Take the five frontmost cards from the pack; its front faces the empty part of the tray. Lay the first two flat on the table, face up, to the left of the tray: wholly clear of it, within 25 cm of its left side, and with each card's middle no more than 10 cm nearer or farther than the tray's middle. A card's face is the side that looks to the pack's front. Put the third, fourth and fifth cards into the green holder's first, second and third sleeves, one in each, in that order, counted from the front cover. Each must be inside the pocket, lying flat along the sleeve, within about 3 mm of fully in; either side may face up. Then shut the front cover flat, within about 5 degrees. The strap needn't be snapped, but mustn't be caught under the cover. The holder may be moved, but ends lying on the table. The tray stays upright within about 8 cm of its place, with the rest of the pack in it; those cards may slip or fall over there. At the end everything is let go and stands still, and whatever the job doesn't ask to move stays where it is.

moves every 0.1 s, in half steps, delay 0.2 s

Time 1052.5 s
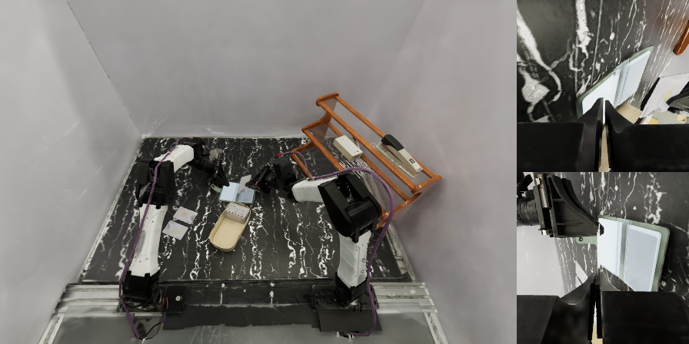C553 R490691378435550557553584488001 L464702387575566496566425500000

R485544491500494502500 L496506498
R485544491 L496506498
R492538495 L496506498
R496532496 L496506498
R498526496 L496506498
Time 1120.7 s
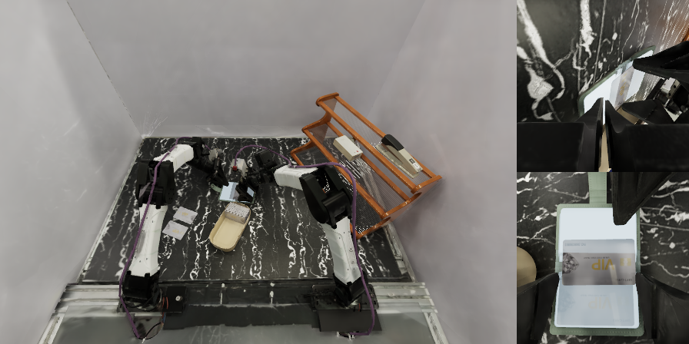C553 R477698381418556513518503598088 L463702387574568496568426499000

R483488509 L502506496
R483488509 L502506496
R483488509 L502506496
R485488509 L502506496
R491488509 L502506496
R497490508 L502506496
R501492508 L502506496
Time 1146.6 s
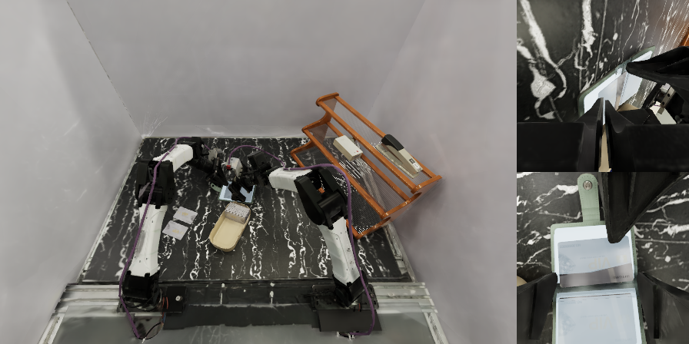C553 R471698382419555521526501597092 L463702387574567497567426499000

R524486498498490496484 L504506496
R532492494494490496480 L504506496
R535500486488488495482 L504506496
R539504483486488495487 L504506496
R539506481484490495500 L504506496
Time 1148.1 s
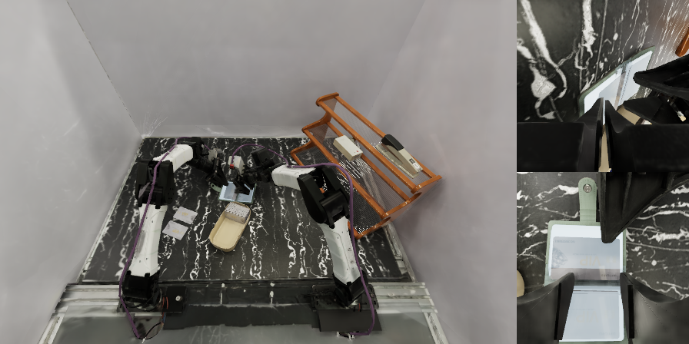C553 R473695384416552517518496598052 L463702387574567497567426499000

R510518475487500493500 L504506496
R509516481490500495500 L504506496
R505514486492500495500 L504506496
R503514490494500496500 L502506496
R502510494 L502506496
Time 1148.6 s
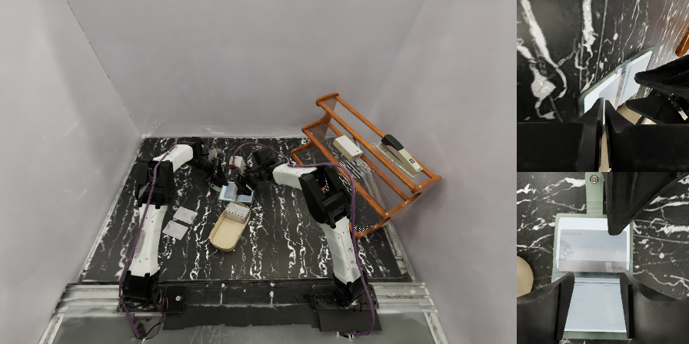C553 R475696382417555514517500599052 L463702387574567497567426499000

R500506498 L502506496
R500504500 L502506496
R500504500 L502506496
R500504500 L502506496
R500504500 L504506496
R500504500 L504506496
R500504502 L504506496
R500504500 L502506496
R500504502 L502506496
L502506496
R500508500 L502506496
R500510500 L502506496
R500514498 L504506496
R502518498500500498500 L504506496
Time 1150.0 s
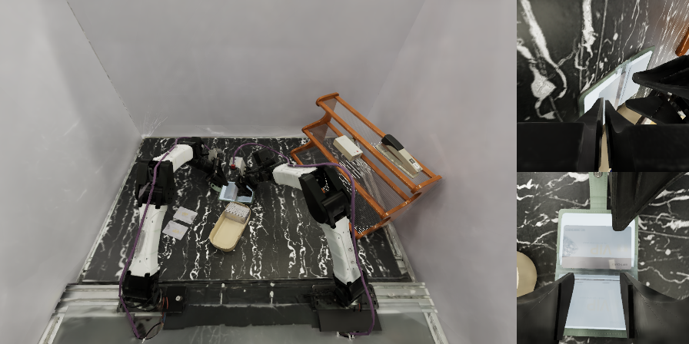C553 R475696381418556513517502599052 L463702387574567497567426499000

R502520496 L504506496
R504522496 L502506496
R504522498 L502506496
R504522498 L502506496
R504520498 L502506496
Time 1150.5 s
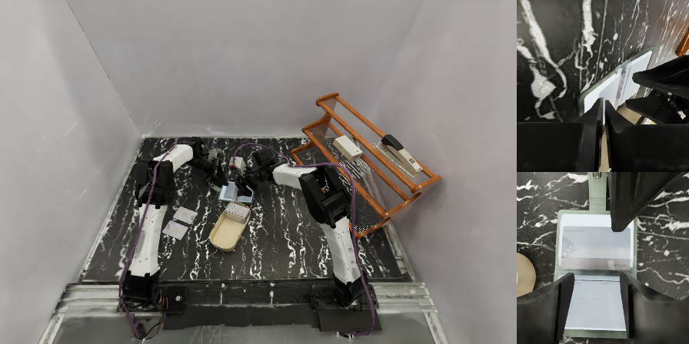C553 R475696381418556513517502599052 L463702387574567497567426499000

R504520498 L504506496
R504520498 L504506496
R504520498 L504506496
R504518498 L502506496
R504518500 L502506496
R502516500 L502506496
R502514500 L502506496
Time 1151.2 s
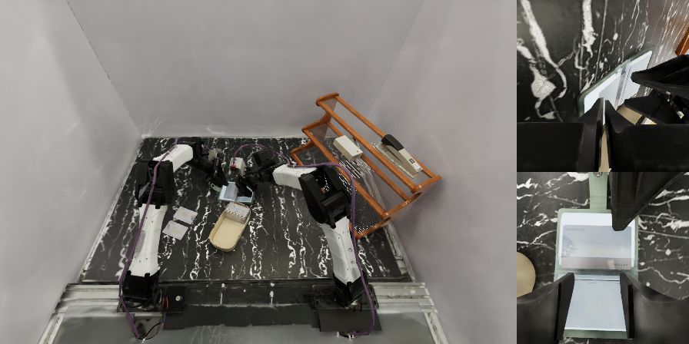C553 R475697381418556513517502599052 L463702387574567497567426499000

R502510500 L504506496
L504506496
L504506496
L502506496
R500500500 L502506496
R498500500 L502506496
R494500500 L502506496
R492500501 L502506496
R494500500 L502506496
R494500498 L504506496
R494500498 L504506496
R494500498 L504506496
R494500498 L502506496
R494500498 L502506496
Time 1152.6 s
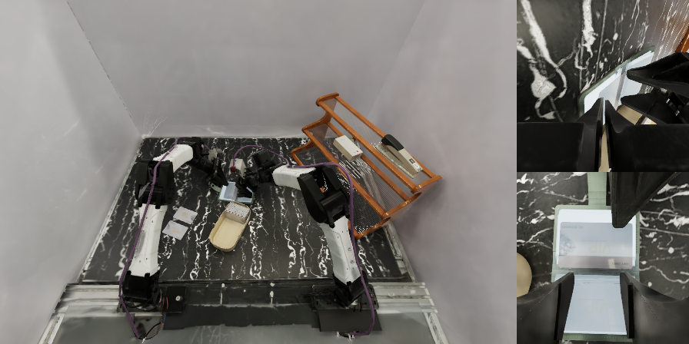C553 R475699381418556513517502598052 L463702387574567497567426499000

R494500498 L502506496
R496498498 L502506496
L502506496
L502506496
L504506496
L504506496
L502506496
L502506496
L502506496
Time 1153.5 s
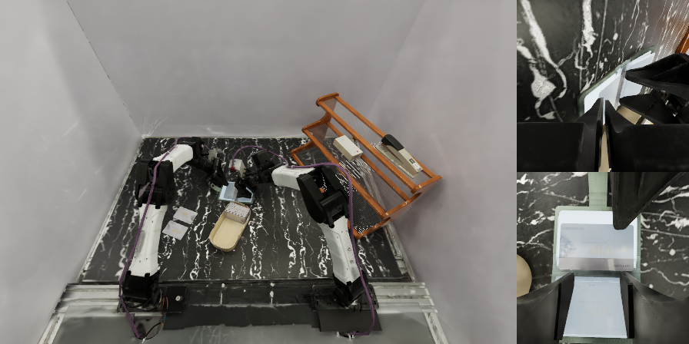C553 R475699381419556513517501599052 L463702387574567497567426499000

L504506496
L502506496
L502506496
R496498500 L502506496
R492496501 L502506496
R490496503 L504506496
R488494503 L502506496
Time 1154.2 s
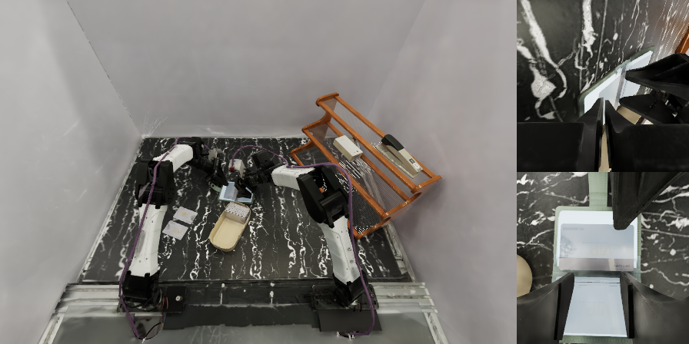C553 R474699381419557513517502598052 L463702387574567497567426499000

R488496503 L502506496
R488496503 L502506496
R488496503 L502506496
R488498503 L504506496
R492498503 L502506496
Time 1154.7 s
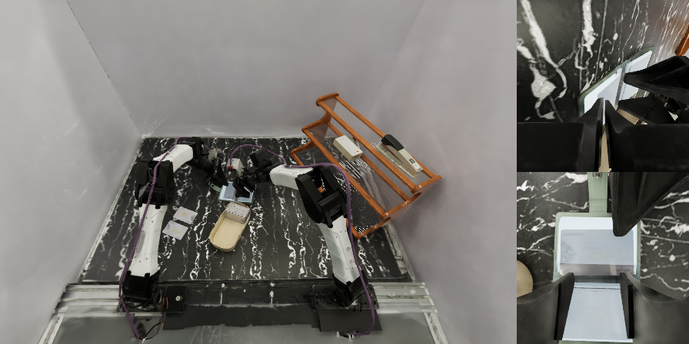C553 R473699381419557513517502598052 L463702387574567497567426499000

R494498500 L504506496
R496498500 L502506496
R496498500 L502506496
R496498500 L502506496
R496498500 L502506496
R496498500 L502506496
L502506496
L502506496
L504506496
L504506496
L504506496
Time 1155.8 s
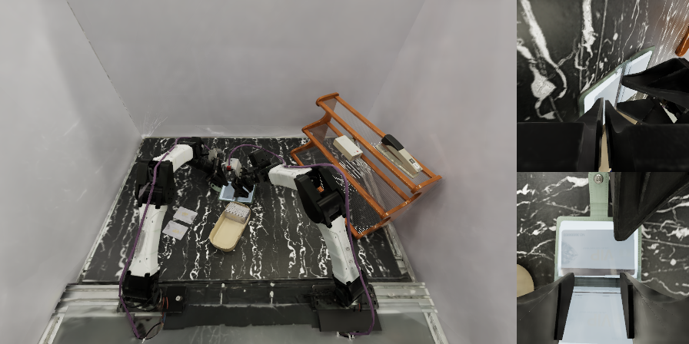C553 R471699381419557513517502598052 L463702387574567497567426499000

L502506496
R496498502 L502506496
R494498504 L502506496
R494500502 L502506496
R492500503 L502506496
R494500502 L502506496
R494498502 L502506496
R494498502 L502506496
R494498502 L502506496
R494498502 L502506496
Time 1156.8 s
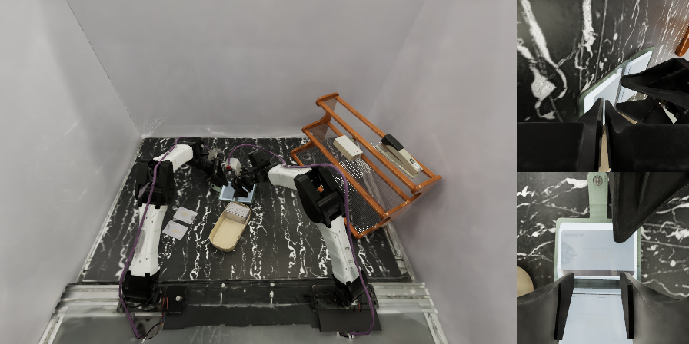C553 R471699382419557513518503598052 L463702387574567497567426499000

R496500502 L504506496
L504506496
L502506496
R504504498 L502506496
R506504500 L502506496
R506504500 L502506496
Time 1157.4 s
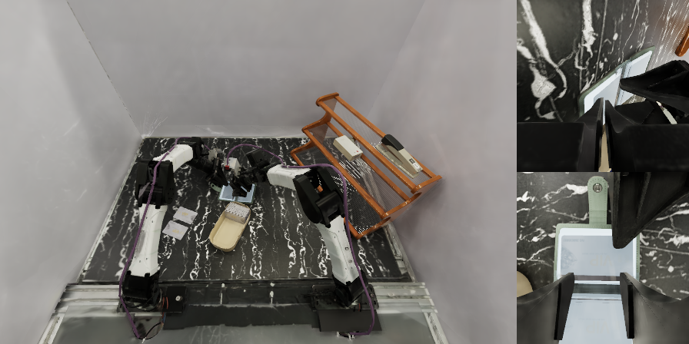C553 R470698382418556513517501599052 L463702387574567497567426499000

R506504500 L502506496
R506504500 L502506496
R508492495496500498500 L504506496
R508482493 L504506496
R516470493 L502506496
R524458494 L502506496
R539446491498500498494 L502506496
R551434486500498500494 L502506496
R563432488502500502492 L502506496
R563434488 L502506496
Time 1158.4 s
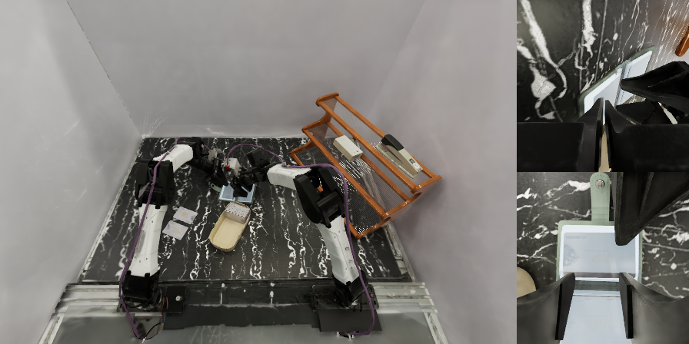C553 R471698381419558512517503599049 L463702387574567497567426499000

R555446486 L502506496
R543458483 L502506496
R529468482 L502506496
R527470482 L504506496
R525466484 L504506496
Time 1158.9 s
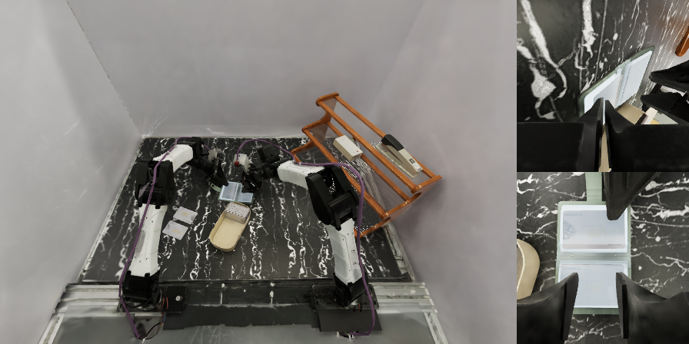C553 R480693382420558514519502598043 L463702387574567497567426499000

R529464484 L502506496
R531462484 L502506496
R529460486 L502506496
R525462486 L502506496
R517464485 L502506496
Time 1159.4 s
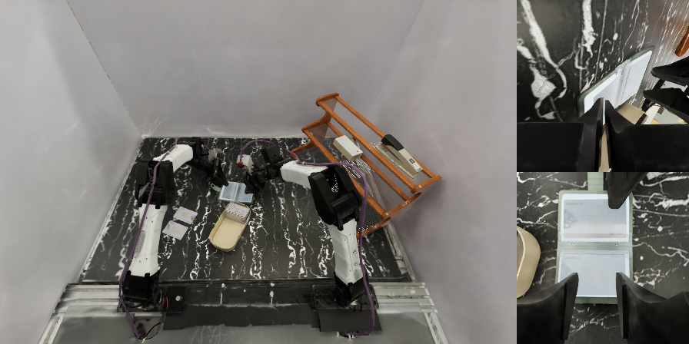C553 R484693381420558514518502598043 L463702387574567497567426499000

R513466483 L502506496
R511468483 L502506496
R511466485 L502506496
R511466485 L502506496
R507466489 L502506496
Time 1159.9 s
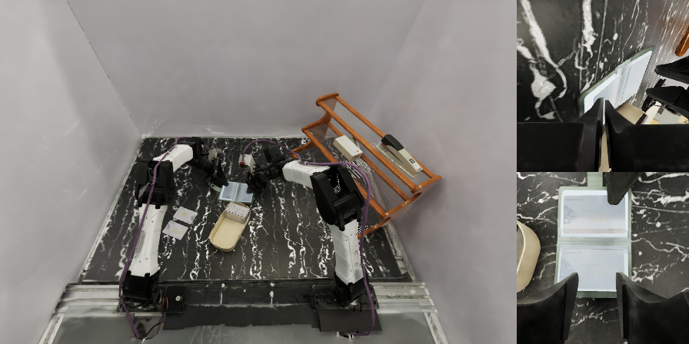C553 R485692381420558513518502598043 L463702387574567497567426499000

R506476496 L502506496
R502492496 L502506496
R502508496 L504506496
R502514496 L504506496
R500512498 L502506496
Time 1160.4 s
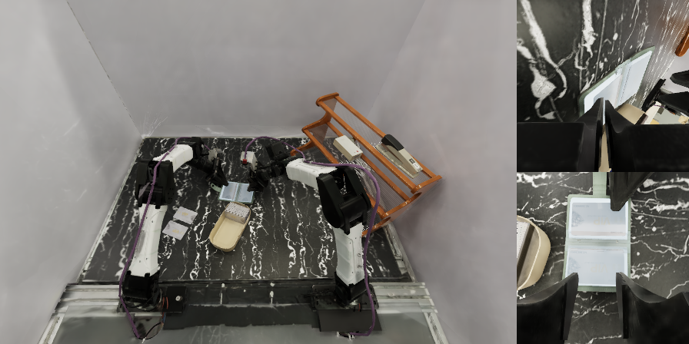C553 R486686379418556513517501599043 L463702387574567497567426499000

R500510500 L502506496
R500508502 L502506496
R500508502 L502506496
R500508502 L502506496
R500508502 L502506496
R500506502 L502506496
R500506502494508500500 L501492492
R500506504490514503500 L501476488494500500500
R502504504480524505500 L501462490
R505502508472534508500 L501448492498500502500
R507498512473538510495 L498444498502500504514
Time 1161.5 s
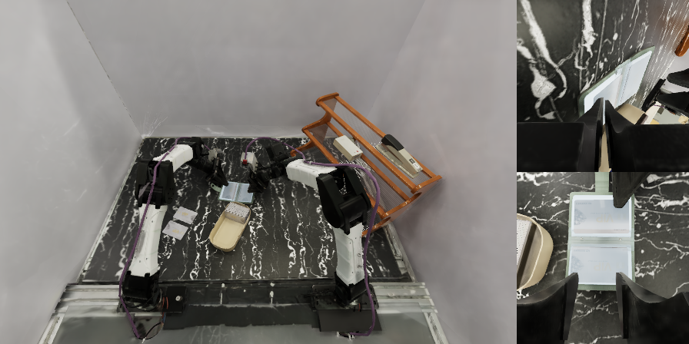C553 R486688378418556513518504598043 L463702387574567497567426499000

R507494516473540510495 L496440502506500504506
R509492517477538510500 L492436505510500503506
R507486520479538510500 L493438509512500503500
R507482520481536511500 L491420513518500501505
R507480520481536511500 L487410517522498502505
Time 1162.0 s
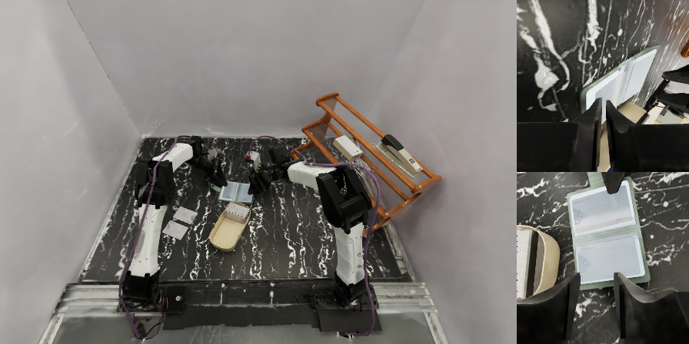C553 R489691378419556517536525590038 L461702387570572496572430500003

R508478522483536511500 L483398521526498502507
R508474524485536511500 L484386523528496498505
R508472524485534513500 L488372527532494492508
R508470524485534513500 L488364529535492488506
R508466524487534515500 L488362533537490485510
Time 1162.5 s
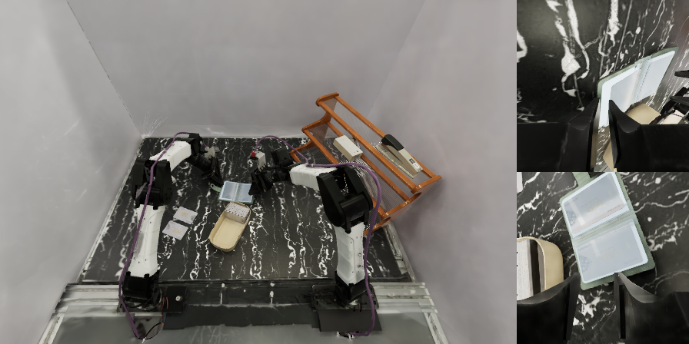C553 R491694378420556521549540578038 L456702388560580501580441496009

R508466524487534515500 L489364537539490485506
R508464524487534515500 L488370535537490485511
R508460526489534515500 L488374529537488485507
R508458528491534515495 L486378525535488484512
R510458527491534517495 L486376523535488484507
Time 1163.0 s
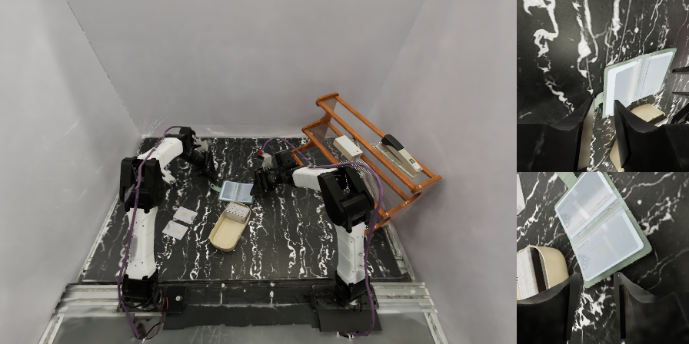C553 R494696377421556526558554561038 L450695391553583514585447493023

R510460527491534517500 L492378525533490482509
R510460529491534517500 L497382520529490480500
R510460529491534517500 L505386514527492480507
R508460528491534517500 L507390510525494478500
R510462527487536519500 L515394507520496477500
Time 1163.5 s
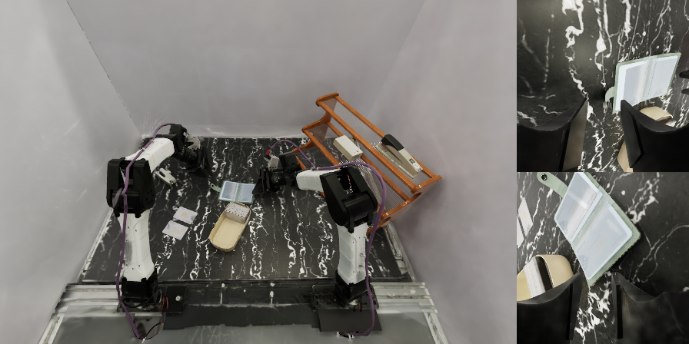C553 R498697377423555531563565543034 L443690392548584526588453493037

R512464527485540521500 L521396507516498475500
R512466529485540521500 L527400508516500475500
R510468529487538521500 L528402506514500475500
R506468530489536521500 L528402506514500475500
R502472528491534521500 L528402506514500473500
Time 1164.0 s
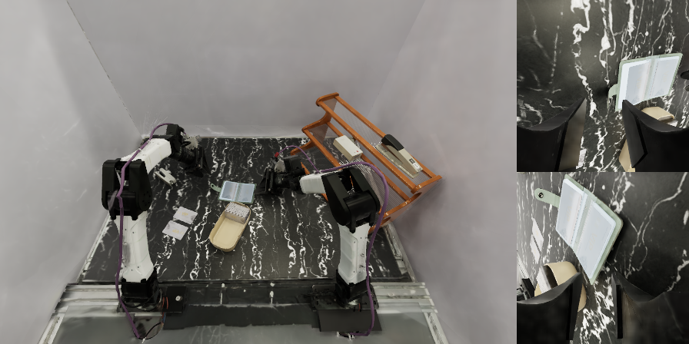C553 R501700376425555536564575519034 L441689391546584528589454493040

R498478524493532519500 L528402506514500473500
R496480524495528516500 L528402506514500473500
R494482523497526514500 L528406506514502475500
R492486523497522512500 L528418504514504477500
R491492519497520510500 L526442502511506479500
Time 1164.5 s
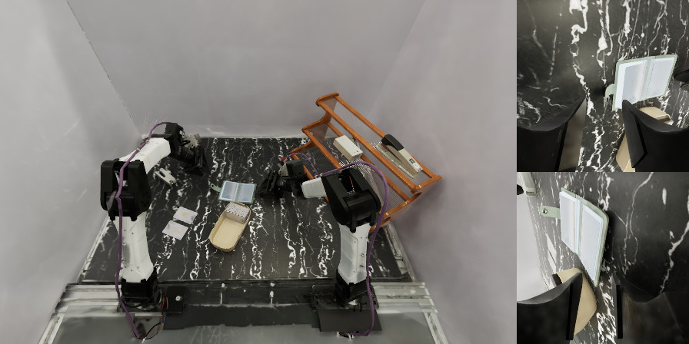C553 R502701375426553541558581500034 L441686391547583531588453494040

R493498517497520510500 L522466502505506484500
R495504514497518508500 L516488503503506488500
R497504514498516506500 L510498503501506492500
R495500516502512504500 L506506502
R495498516504508502500 L502508502
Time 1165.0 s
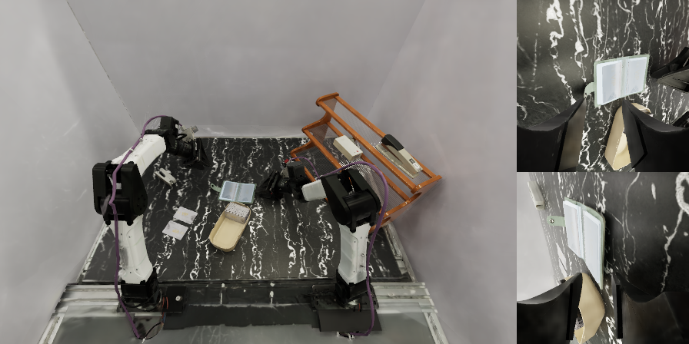C553 R502701375427552544553584490034 L444676392554577535584446491040

R495500514506506502500 L500510502
R495500514506506500500 L498512502
R495500512504506500500 L498514502
R496500506 L498514502
R494500502 L498514502
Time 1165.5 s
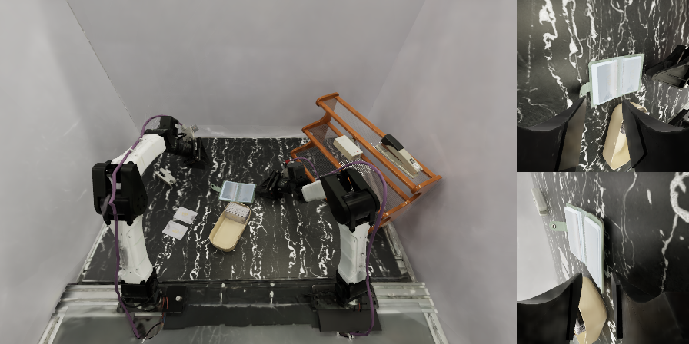C553 R502702376428551547552585489034 L444675392556576534582444490040

L498512500
L498508500
hold
hold
hold
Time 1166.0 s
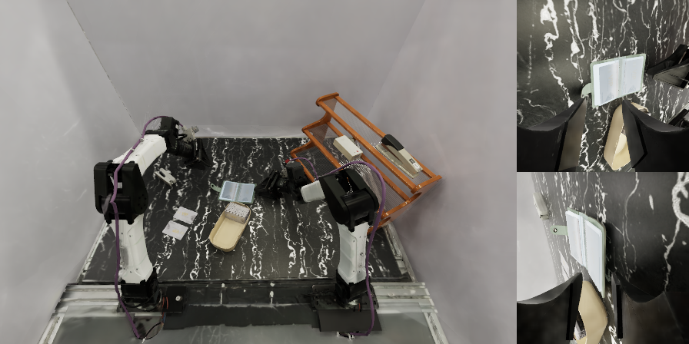C553 R501702377429550549552585489034 L444677392556576534582444490040

R492504501
R484510503
R484508503
R480504505
R481494509
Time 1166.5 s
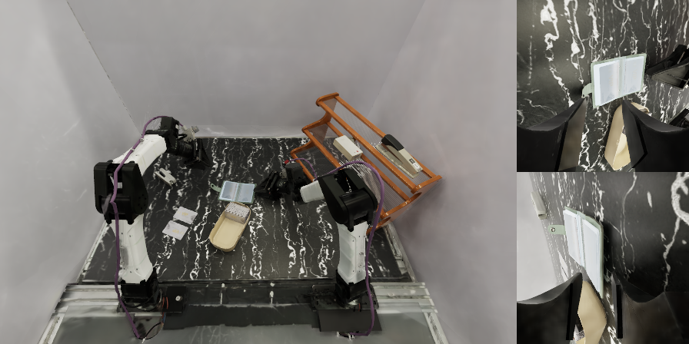C553 R500703376429551548552584488034 L444677392556576534582444489040

R479496512
R479496512
R479496513
R479496513
R483496513
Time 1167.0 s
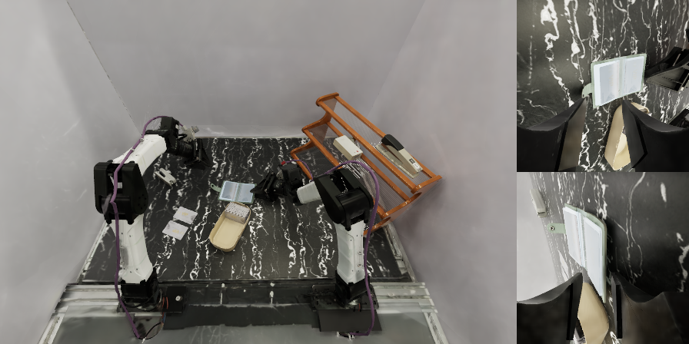C553 R497704376428551547552585488033 L444677392556576534582444490040

R489496513
R495496510
R497496512
R497496512
R499496510
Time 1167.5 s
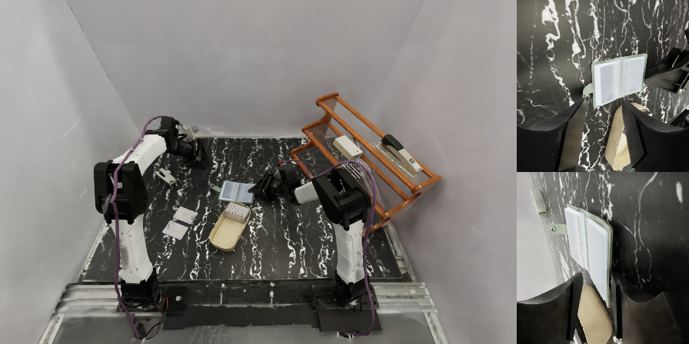C553 R495704376428550548552585488033 L444677392555576534583445490040

R498496504
hold
hold
hold
R500490496498498500500
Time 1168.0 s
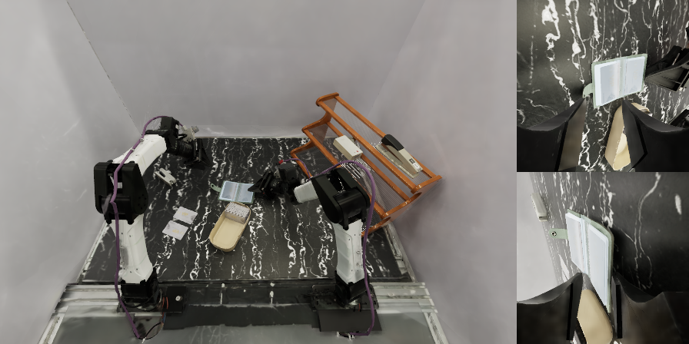C553 R495704378429550549552585488033 L444677392555576534583445490040

R500482494496500498500
R492468497
R486454497496500498500
R468438500
R456422507500502502500
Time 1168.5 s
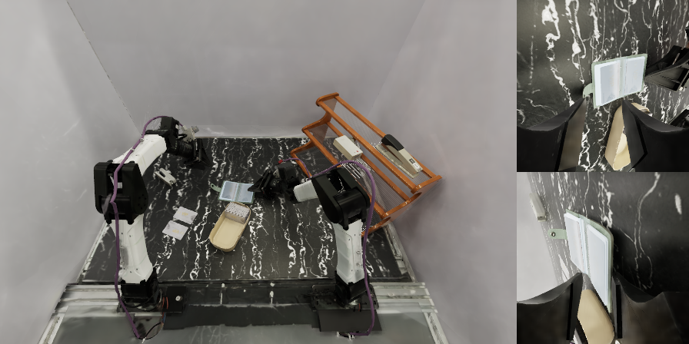C553 R494704377430553547554583486033 L444677392555576534583445490040

R443414514504504504500
R439414514506504506500
R437424514504504504500
R435430515504504504500
R433438517504504506500
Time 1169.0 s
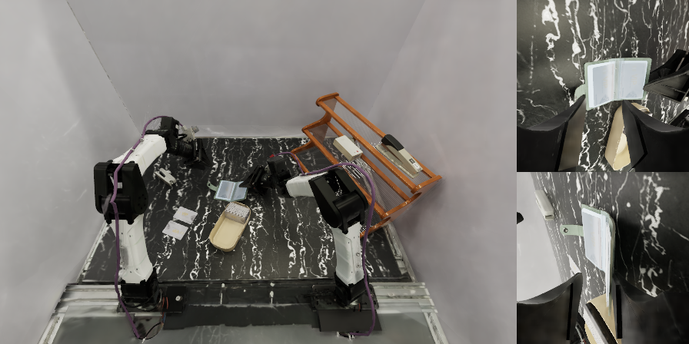C553 R485696378430554546555582486033 L444677392555576534583445490040

R433452517504504506500
R437478514502504504500
R441504516
R451526513496504500500
R457534511498504500500
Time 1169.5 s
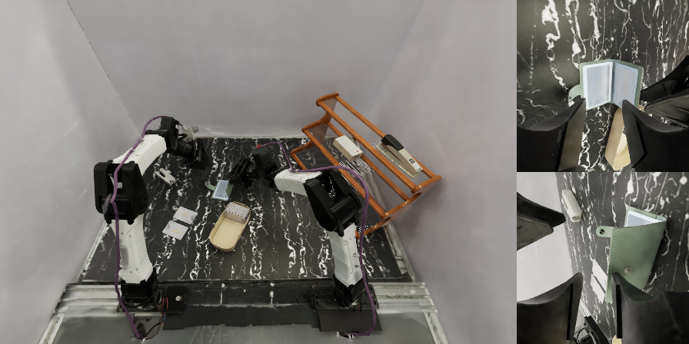C553 R470685381427549548552585491033 L444677392555576534583445490040

R469540510
R475540510500504504500
R485528511
R497534508
R504540506
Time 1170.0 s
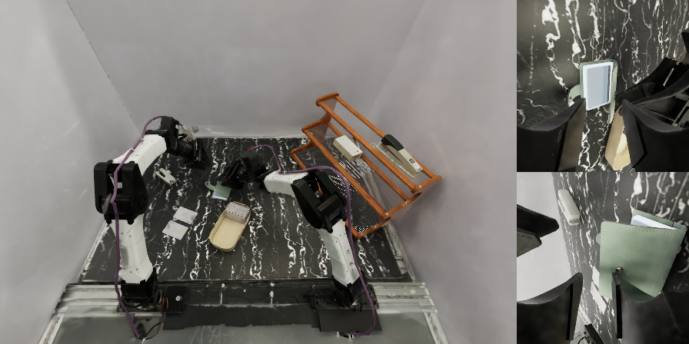C553 R461690382427549547551585490033 L444677392555576534583445490040

R508540505
R512544505498504496500
R518546505496504496500
R523548506496504494500
R523546506496504494500
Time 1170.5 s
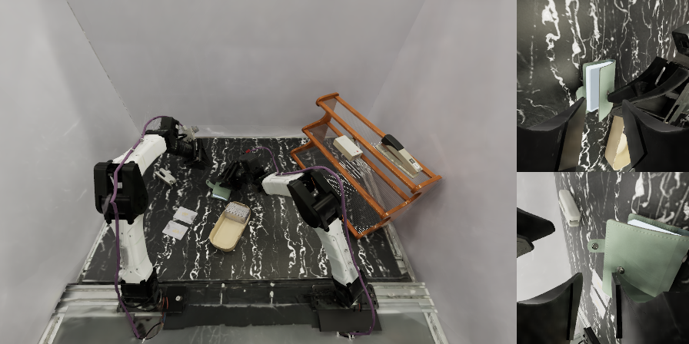C553 R460693382426547548550586491033 L444677392555576534583445490040

R520540503498504496500
R518534503
R518530503
R518528503
R516524503
